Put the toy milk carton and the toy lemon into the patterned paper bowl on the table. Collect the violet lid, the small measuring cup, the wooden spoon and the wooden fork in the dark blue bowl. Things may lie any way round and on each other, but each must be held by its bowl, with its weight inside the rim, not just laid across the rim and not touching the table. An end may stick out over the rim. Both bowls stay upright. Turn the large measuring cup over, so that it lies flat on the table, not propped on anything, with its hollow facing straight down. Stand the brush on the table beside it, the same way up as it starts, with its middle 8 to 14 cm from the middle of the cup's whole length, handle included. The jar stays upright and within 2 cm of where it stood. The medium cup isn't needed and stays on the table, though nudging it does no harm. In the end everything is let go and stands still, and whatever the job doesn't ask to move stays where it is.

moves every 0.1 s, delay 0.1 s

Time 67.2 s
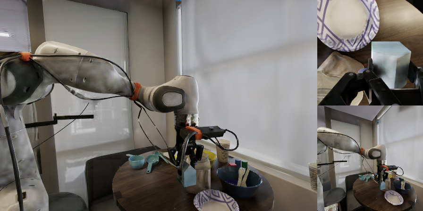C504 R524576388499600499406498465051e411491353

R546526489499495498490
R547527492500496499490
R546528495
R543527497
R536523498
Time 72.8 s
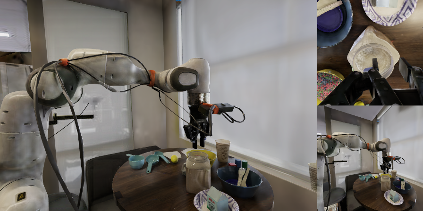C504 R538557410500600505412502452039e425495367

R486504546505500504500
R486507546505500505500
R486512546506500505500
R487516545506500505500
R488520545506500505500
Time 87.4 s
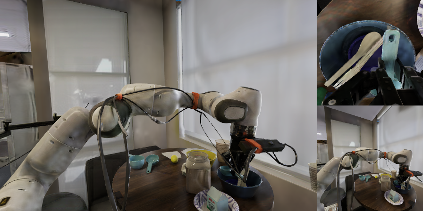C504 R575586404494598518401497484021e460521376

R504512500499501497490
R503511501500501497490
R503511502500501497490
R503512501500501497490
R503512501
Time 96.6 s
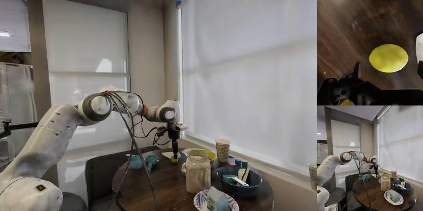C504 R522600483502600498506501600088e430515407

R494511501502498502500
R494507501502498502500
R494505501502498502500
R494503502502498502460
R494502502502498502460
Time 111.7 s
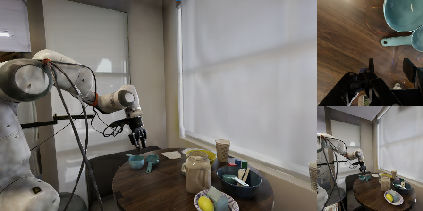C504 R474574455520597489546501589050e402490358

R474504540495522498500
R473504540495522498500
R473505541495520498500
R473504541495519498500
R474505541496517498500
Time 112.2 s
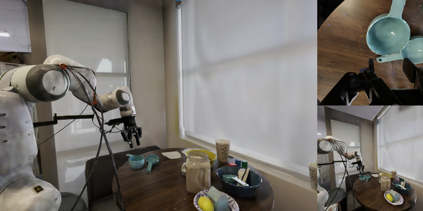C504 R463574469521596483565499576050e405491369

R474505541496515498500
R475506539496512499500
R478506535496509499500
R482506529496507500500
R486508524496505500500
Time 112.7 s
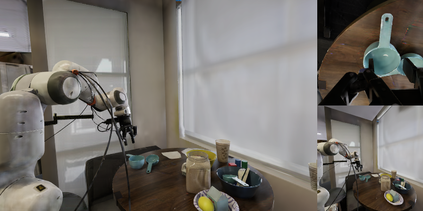C504 R452575483521596480574498567050e407494381

R489508519496504500500
R490509515496504500500
R492508512496504500500
R495509507496503500500
R497511504496503500500
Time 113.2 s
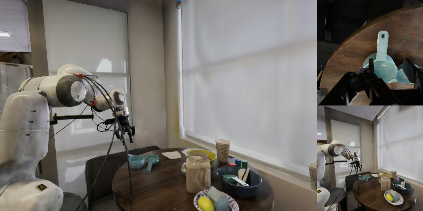C504 R449577489520596480575498566050e408496386

R499512501496503500500
R499513500496503500500
R499513500497503500500
R499511500497503500500
R499509500497503500500
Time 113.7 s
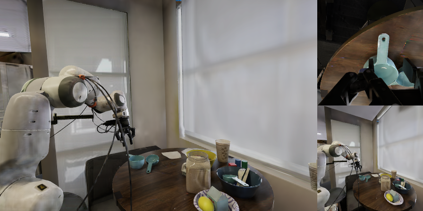C504 R449579489520596478575499566050e409496388

R499508501498503499500
R499507501498502499500
R499506501498502500500
R499507501498502500500
R498506501
R499504501
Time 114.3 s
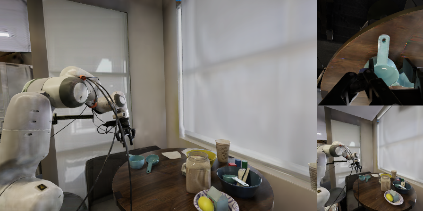C504 R449581489520595477576500565050e409497388

hold
hold
R501497499
R501497499
hold
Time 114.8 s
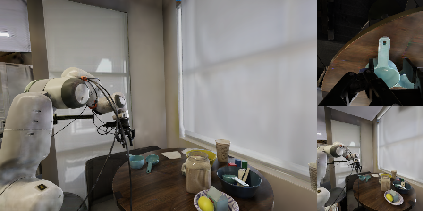C504 R449581489520595476576500564050e409497390

hold
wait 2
R502513496
R504525492500501500500
R506535489
R507540489
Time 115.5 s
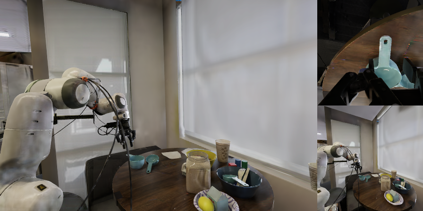C504 R449585487519595474577502564050e410498390

R506534491
R505526493
R503518495
R503514496503500499500
R502510497503500499500
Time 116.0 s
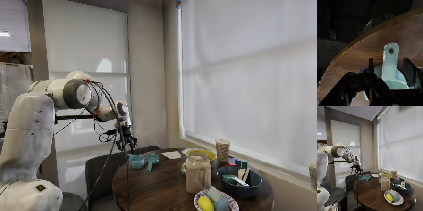C504 R451594485519595473577503564050e411498391

R502507498
R502504499503500499460
R502503499503500499460
R502503499503500499460
R502503499503500499463
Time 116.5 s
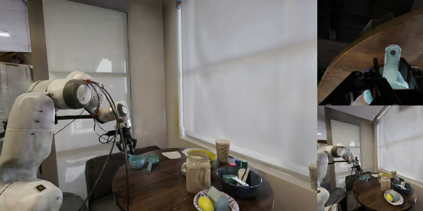C504 R451596485519595474577502564027e411498390

R502502498502500499473
R501501496501500499478
R500500496501500499479
R499500497500500499479
R498499498
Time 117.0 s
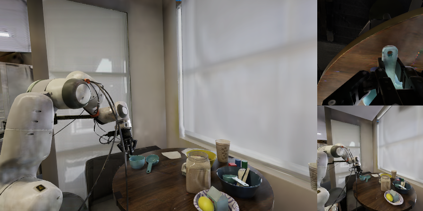C504 R452596485520595476577500563022e410497390

R498499499
hold
hold
R500489501501500501490
R500480501
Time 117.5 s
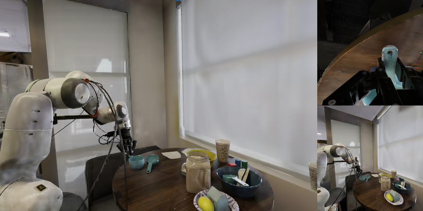C504 R451596484520595476577500564022e410497388

R499472499504500505490
R496466498507500509490
R494468495510499514490
R494471492512498517490
R495477490514498519490
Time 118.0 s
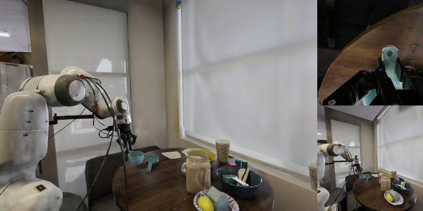C504 R451586484512598484578500562022e409494382

R495481490515498519490
R495488492511497513490
R495494495507497508490
R494498499504497505490
R493501502502497504490
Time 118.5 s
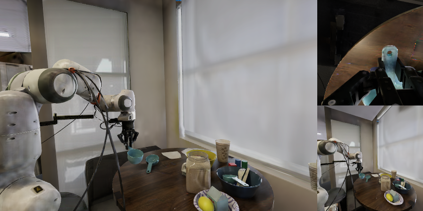C504 R451581481499600496579504562022e407492374

R495501504502497503490
R496500504502497503490
R497499504501498502490
R499499502
hold
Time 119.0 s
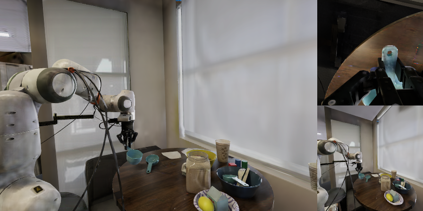C504 R449582481496600497577505564022e407492374

hold
hold
hold
hold
hold
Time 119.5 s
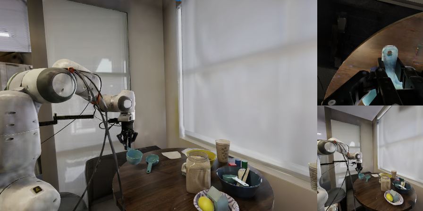C504 R449582481496600497577505564022e407492374

hold
R500491495503500504490
R499483488507500507490
R499480483512500512490
R500480477516500515490
R500484474518500517490
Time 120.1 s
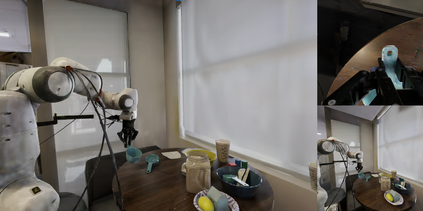C504 R449578481487599505576507564022e407491371

R500489474519500517490
R500493475520501517490
R499496477521501517490
R499497477521501517490
R499497477521501516490
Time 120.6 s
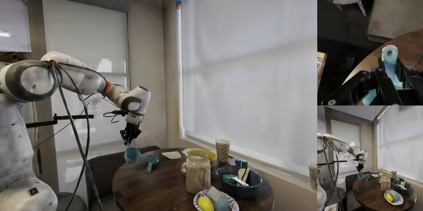C504 R451571474461587531574509567022e404490360

R499497477520501516490
R497496476520501517490
R495496475520501518490
R495496475520500518490
R495497475521500518490
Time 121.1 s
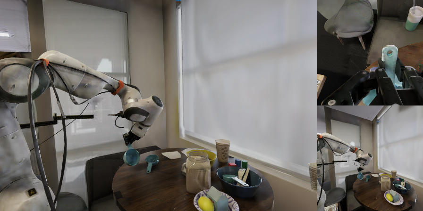C504 R453569468446565554574506567022e405490354

R495498476521500518490
R495501477521501518490
R496504478521501518490
R497508480521501518490
R499511481520501518490
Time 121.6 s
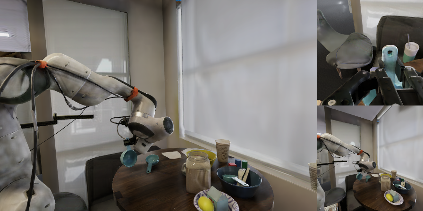C504 R453567460436534569574501567022e409490354

R501515482519501517490
R503518482518500516490
R505522482514500513490
R508525482509500510490
R510522483502499505490
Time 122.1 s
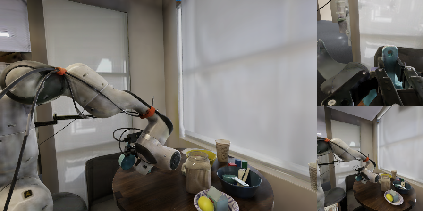C504 R456572454435507575575498566022e417492360

R511516483497499502490
R512510482494498499490
R512512480492497497490
R512516478490497496490
R512520477488497495490
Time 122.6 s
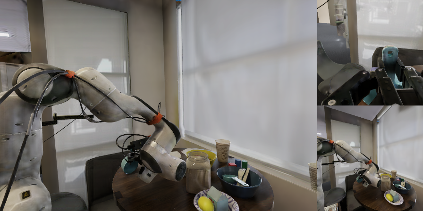C504 R461575449436508576576496565022e421493363

R512524476487498495490
R513528476486498494490
R513532477485499494490
R512535477484499494490
R511539478484499493490
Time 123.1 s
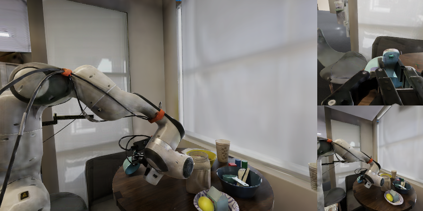C504 R467579442437519575576495565022e421493362

R510543479483499493490
R508545481483498493490
R506545482483498493490
R503537485486498495490
R501535488487498496490
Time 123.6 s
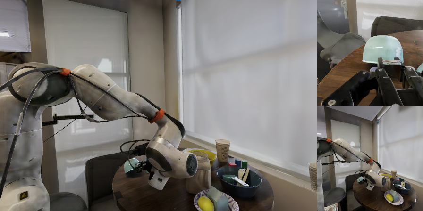C504 R472588437440533573576496565022e421493362

R499533489488498497490
R499534490488497496490
R497532490489497497490
R496530492490497497490
R495529492490497497490
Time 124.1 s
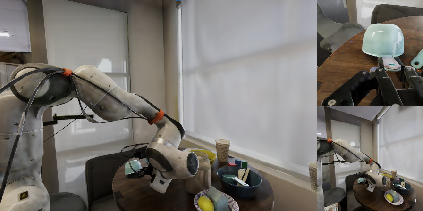C504 R474593435442541571576496565022e422493362

R495531492490497497490
R495532492489498497490
R494532492490498497490
R493529493491498498490
R492525494492497499490
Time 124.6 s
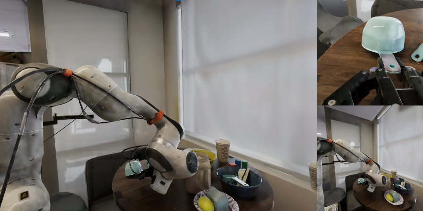C504 R475597434444546569576497565022e422493363

R492521494493497499490
R492518494493497500490
R492516494494497500490
R492515494494497500490
R493513495495498500490
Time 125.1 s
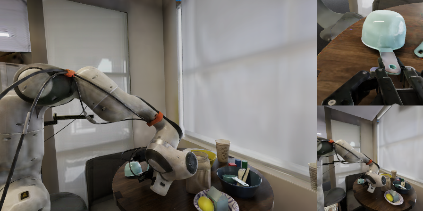C504 R474600434443548567575497566022e422493364

R495510497496499500490
R497505498497500501526
R499501498499501501526
R501498499499501501526
R502496500500502501517
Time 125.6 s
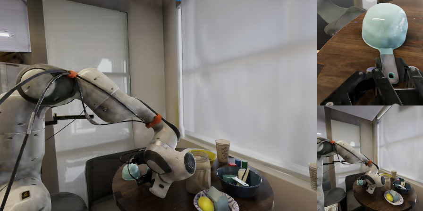C504 R472604433442551563574500568040e422493364

R503494501501501501508
R502494501
R502494502
R501494502
R501494502
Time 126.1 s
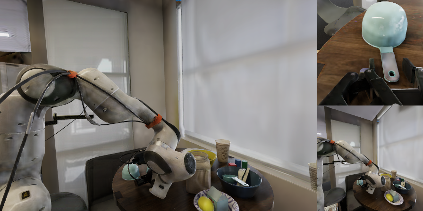C504 R473604432442551564574500567048e422493364

R500495502
R499495502
R499496501
R499497501
R500498501
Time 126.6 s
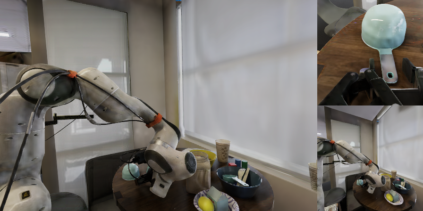C504 R473603433442550564574500567048e422493364

hold
hold
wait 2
R505493494
R510486488
R519479488499500499500
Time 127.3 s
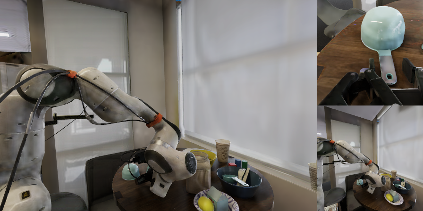C504 R474601433442549565575500567048e422493364

R525475488498499498500
R530473492494497495500
R533474497491496492500
R536476501488494488500
R537478504485493485500
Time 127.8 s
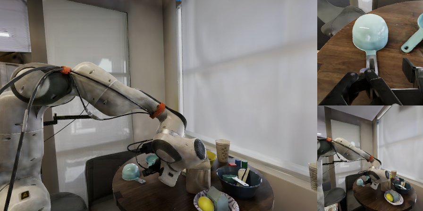C504 R484591431445554564575498566048e422493363

R538482508483492482490
R542486511482492480490
R544489513481492479492
R546491513480492478500
R547494513480492478500
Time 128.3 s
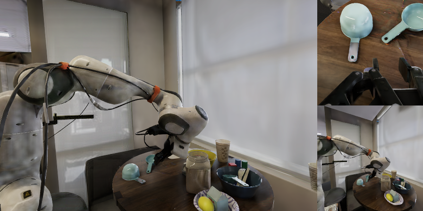C504 R497581434454575548568495573038e421493364

R548496514480492478500
R548499514480493478500
R548500515480493478500
R548500515479492478500
R548500515479492478500
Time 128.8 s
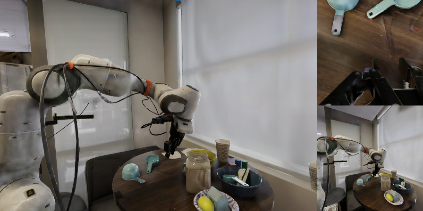C504 R512575438476594524560495580038e422494370

R548500516481493480500
R546501517483493482500
R540503515486494486500
R537507513489495489500
R533509512492496492500
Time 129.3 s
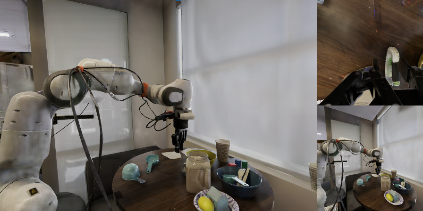C504 R524572442494600506555499583038e425497377

R530510511494497494500
R525510509495497495500
R521512506496497496500
R517515504496497497500
R515516503497497497500
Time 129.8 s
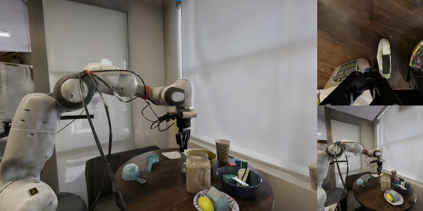C504 R529574444497600502555500584038e427499382

R514518503497497497500
R513518503497497497500
R511516503497497497500
R510514502498497498500
R509512502498497498500
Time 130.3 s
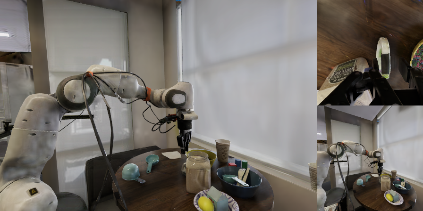C504 R530576445498600501555500584038e428500383

R509510502498497498500
R509510502498497498500
R508510503498497498500
R507509503498497498500
R506507502499497499500
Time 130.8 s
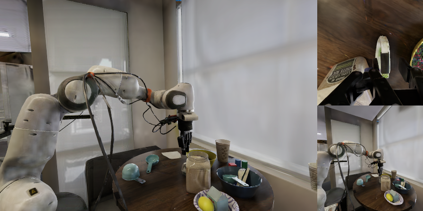C504 R531578445499600500555500584038e429500384

R504503501
R502499500
R501497500
R500497500
R499498500
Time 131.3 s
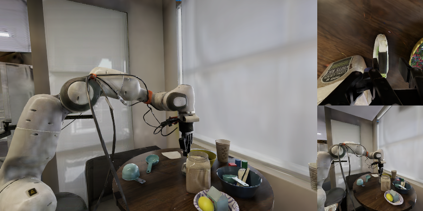C504 R533579445500600500553500585038e430501385

R498499500
R498500499
R498500499
R498500499
R498500499
R498500499
R498500499
R498500499
R497500499
R498500500
hold
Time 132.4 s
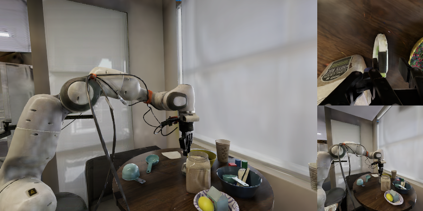C504 R533579445500600500552500585038e430501385

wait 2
R498513499
R497525498
R497536498
R500541500
R501532501
R502524502
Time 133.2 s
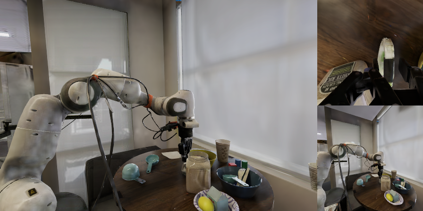C504 R531587444498600498552503585038e430501385

R503518503
R504514503502500498500
R504514503502500498500
R504512503502500498500
R504509504502500498500
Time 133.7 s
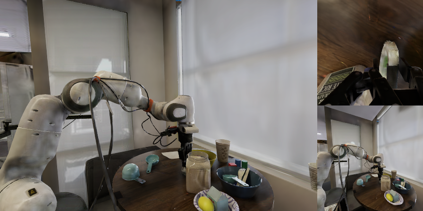C504 R531593444498600498552503585038e430502386

R504507504502500498463
R504505504502500498463
R504505504502500498465
R504505503502500498475
R503504502502500499484
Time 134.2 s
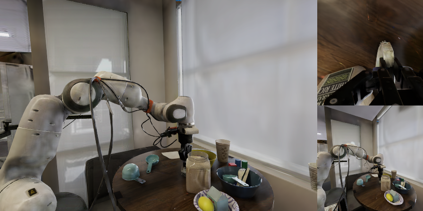C504 R531593444499600498552502585015e430502386

R501504502502500499487
R500504501501500500487
R499504501501500500487
R499504500
R499504500
R499504500
R499504500
R499497500
R499490500
R497483502
R496477505
R496478504
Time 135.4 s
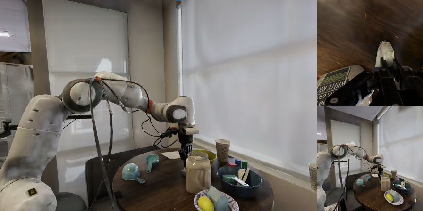C504 R532593445500600499552500585014e430502386

R495480503
R494485501
R493487499
R493488499
R493489499
